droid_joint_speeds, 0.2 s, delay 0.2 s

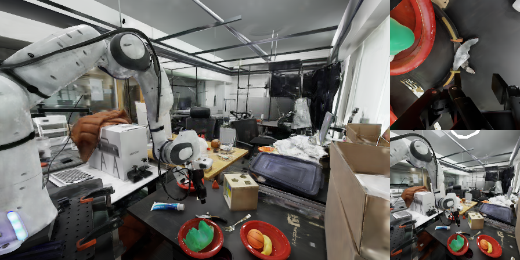R joints 11 51 -11 -117 -6 176 25, 583 -26 95, 13 -14 -98, 28 95 -10, 44. Camera 169 -563 574, 56 80 -20, 82 -57 0

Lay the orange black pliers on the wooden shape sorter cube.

[-0.08, -0.06, 0.06, -0.02, -0.03, -0.02, -0.06, 0.52]
